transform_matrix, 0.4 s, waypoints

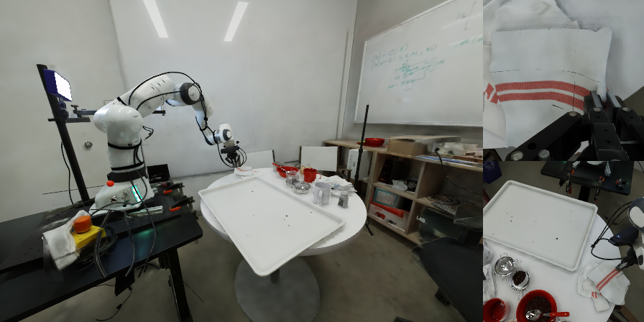R 667 275 72, 16 -11 -98, -77 61 -19, 9. Camera 55 -798 465, 51 81 -27, 84 -54 -5
matrix: -0.615 -0.773 0.155 0.667 -0.789 0.605 -0.108 0.275 -0.010 -0.189 -0.982 0.072; gripper: 0.009

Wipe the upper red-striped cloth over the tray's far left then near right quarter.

matrix: -0.621 -0.773 0.131 0.668 -0.784 0.610 -0.112 0.203 0.007 -0.173 -0.985 0.192; gripper: 0.000
